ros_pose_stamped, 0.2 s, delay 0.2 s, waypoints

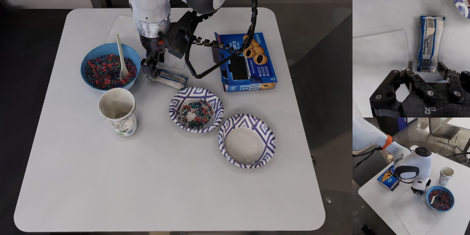R 568 -230 34, -1 0 -100, 88 -47 -1, 60. Camera 1069 -230 669, -45 5 -89, 12 99 0
pose: {position: {x: 0.5678, y: -0.2301, z: 0.0337}, orientation: {x: -0.857, y: -0.515, z: 0.007, w: 0.002}}
gripper: {position: 0.0600}

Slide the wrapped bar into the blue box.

pose: {position: {x: 0.5755, y: -0.2331, z: 0.0157}, orientation: {x: -0.856, y: -0.517, z: 0.001, w: 0.000}}
gripper: {position: 0.0597}
